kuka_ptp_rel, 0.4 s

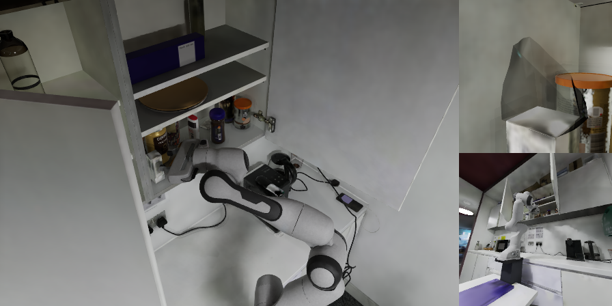R joints 46 -42 -27 -122 27 158 0, 478 72 782, 77 62 -16, 63 -78 0, 66. Camera -359 496 1584, 58 -49 -64, -65 -76 0

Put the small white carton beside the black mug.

PTP_REL {A1 2.48, A2 2.54, A3 -1.38, A4 1.55, A5 1.10, A6 1.54, A7 -1.17}
GRIP(65.9)
